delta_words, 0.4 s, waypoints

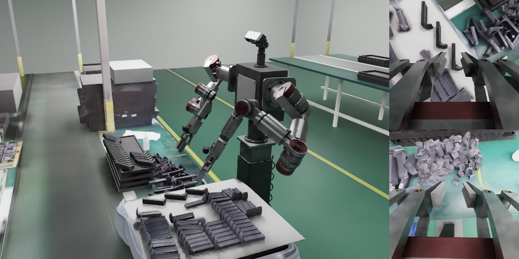R -86 796 1861, -52 84 -15, -27 0 96, 35. L 26 701 1350, -46 88 9, 19 0 98, 31. Camera 888, 0 34 94, 100 0 0

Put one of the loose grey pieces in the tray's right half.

R left 34 down 48 near 3 cw 15 close 1 L right 0 open 2
